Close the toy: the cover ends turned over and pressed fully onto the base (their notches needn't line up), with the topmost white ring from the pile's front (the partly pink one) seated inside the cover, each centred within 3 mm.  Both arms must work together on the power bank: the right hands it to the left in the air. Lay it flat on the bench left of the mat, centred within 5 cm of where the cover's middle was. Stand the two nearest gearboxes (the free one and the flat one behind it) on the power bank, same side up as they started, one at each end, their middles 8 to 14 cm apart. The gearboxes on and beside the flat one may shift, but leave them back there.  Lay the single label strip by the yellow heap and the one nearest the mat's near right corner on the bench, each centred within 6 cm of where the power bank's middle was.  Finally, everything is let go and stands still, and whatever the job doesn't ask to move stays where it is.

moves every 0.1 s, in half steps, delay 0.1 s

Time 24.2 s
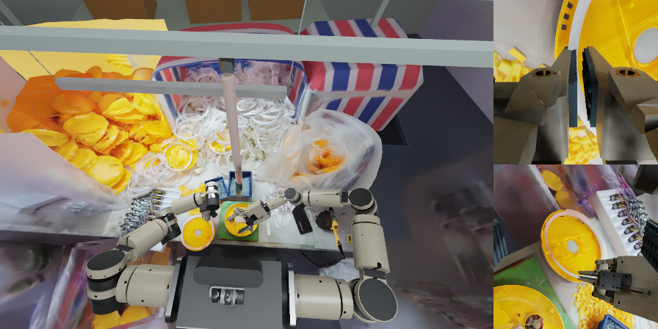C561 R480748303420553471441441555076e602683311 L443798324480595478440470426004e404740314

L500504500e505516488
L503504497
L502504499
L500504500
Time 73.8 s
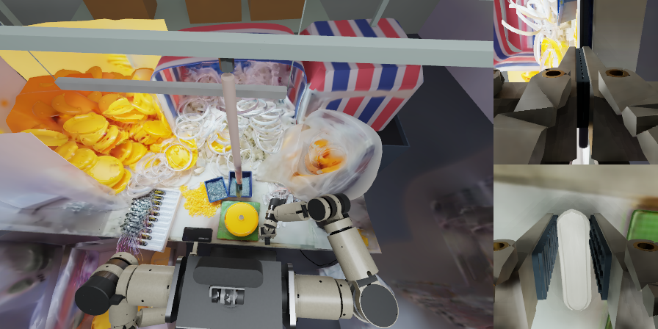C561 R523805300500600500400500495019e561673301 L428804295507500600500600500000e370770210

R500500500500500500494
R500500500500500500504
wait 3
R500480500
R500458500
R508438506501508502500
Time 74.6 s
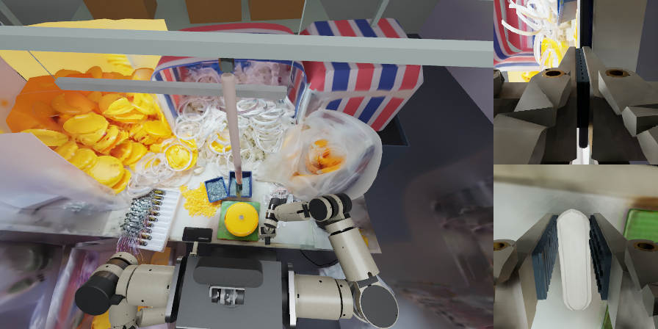C561 R523802300500600500400500495019e563671301 L428804295507500600500600500000e370770210

R516426510501516502500
R540452527500542500500
R563484539500564500500
R574494543500572500500
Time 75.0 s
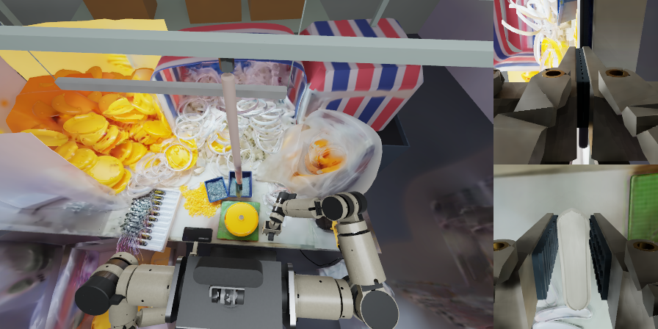C561 R530791304500600500402500519019e571661299 L428804295507500600500600500000e370770210

R576498546500576500500
R578502545502576499500
R581502545502578499500
R578500545500576500500
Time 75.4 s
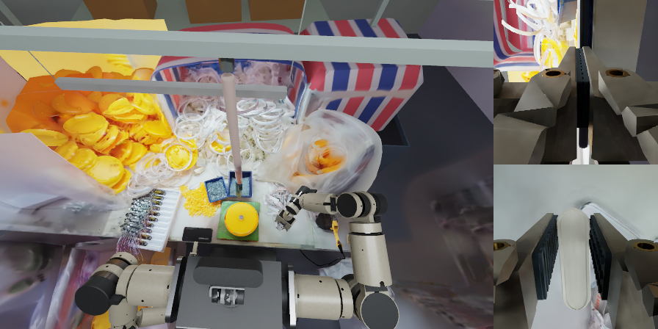C561 R547790314500600500429500571019e582658299 L428804295507500600500600500000e370770210

R578500545500576500500
R575500544500574500500
R573500541500572500500
R558518533500558500500
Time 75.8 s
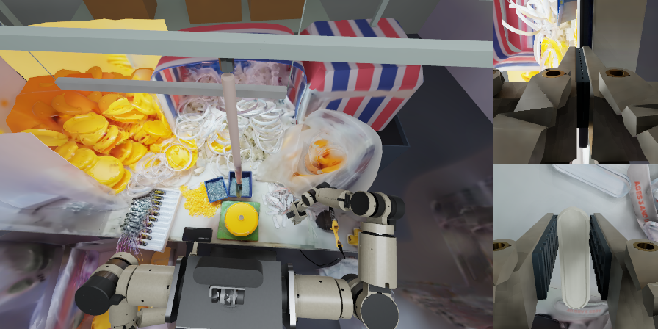C561 R564790323500600500481500598019e591658300 L428804295507500600500600500000e370770210

R543534524500540500500
R522548511500520500500
R506558501
R500546497
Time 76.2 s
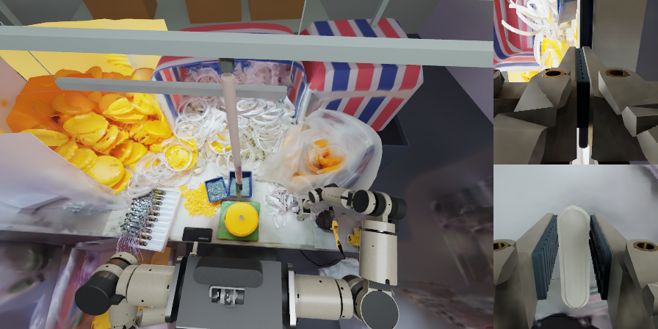C561 R571799328500600501506499600019e595663303 L428804295507500600500600500000e370770210

R500530497
R502514499
hold
hold
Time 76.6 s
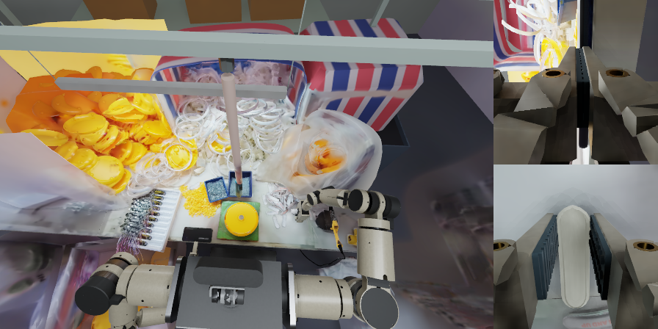C561 R571804328500600500506500600019e594668305 L428804295507500600500600500000e370770210

hold
R500502500500500500514 L501480494
R500502500500500500509 L500460490
R500500500500500500506 L490456500498504481540
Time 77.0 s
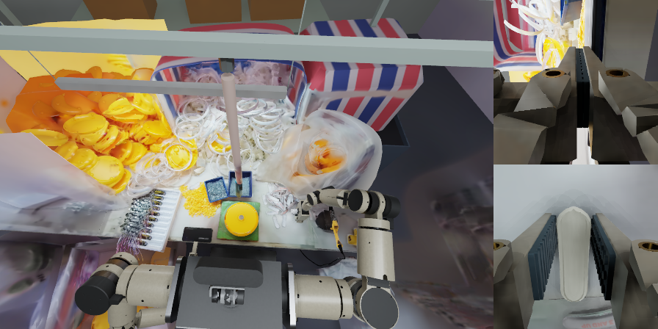C561 R571804328500600500506500600025e594668305 L428801294507500600500600500000e368769210

L481454515494508461540
R500482500 L473456530491514445540
R500464500 L467458542490516431540e409480528
R487440500501500504540 L467462564488510429534e430484532
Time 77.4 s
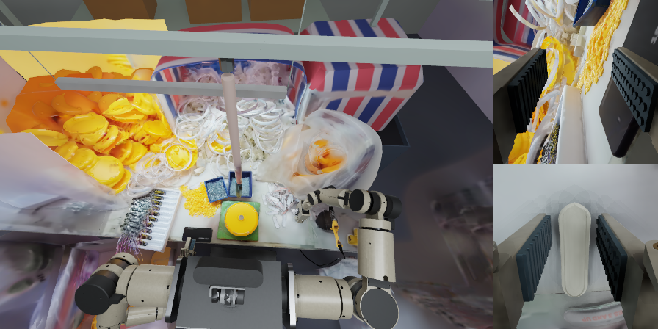C561 R571802327500600500506500600028e595666304 L424791299515502599535594493047e355766212

R475420498501500507540 L465466583485504432522
R442426493501498517536 L474476604485494450507
R411438490502496527518 L483486618483486467500
R403440486501496533506 L487488622484482471500
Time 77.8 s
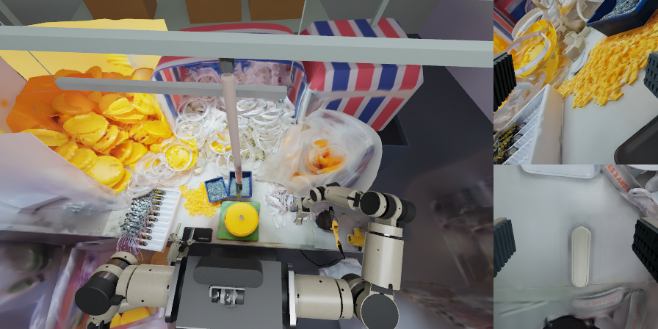C561 R561786326490599500505500600071e599657298 L418786319515507599572568484075e348767221

R402440485501496533500 L490490620484480477500
R399444482501494533500 L489490623484480477500e586544538
R397448481502490534500 L489492623484480477500
R395454480504488536500 L489492623484480477500
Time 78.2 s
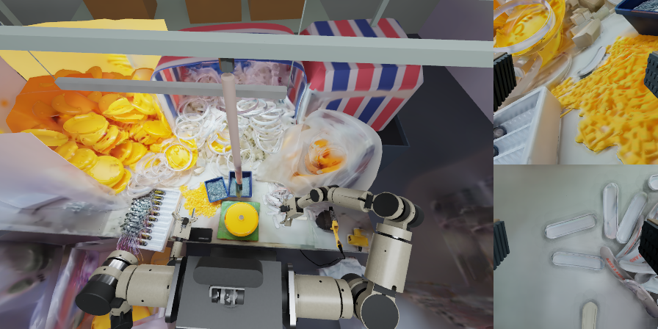C561 R539774322465594500500500600074e608656297 L415785346503519598585551488075e362775230

R393456477503486539500 L491490624483480476500
R392462472505482540500 L494484622478480477500
R392468472507478541500 L496478618474482475500e574498644
R392472470506476542500 L504452587457488470500e583474670
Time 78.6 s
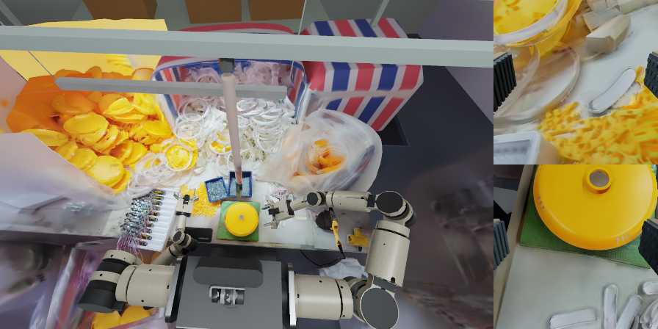C561 R515764317439579498488494599074e615668301 L413784372493536593594534494075e383779253

R392474470507476543500 L514426558443496469500
R392474470507476543500 L525420534446502469500
R394474468506476542500 L521422516453504474500
R410478473505482535500 L513444510468502483500e512414609
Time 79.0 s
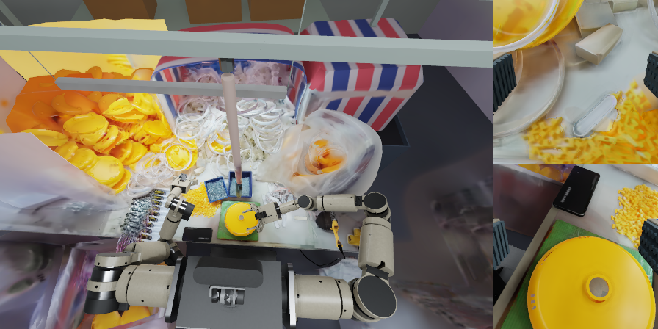C561 R491758311418555488473481594074e617692309 L415773382502572569599509488075e400767289

R428484479504486527500 L508460509481500490500e486444568
R452490485502488519500 L499482506491500495500
R470492491500492513500e480524504 L501494504
R485496497501498507500e488502502
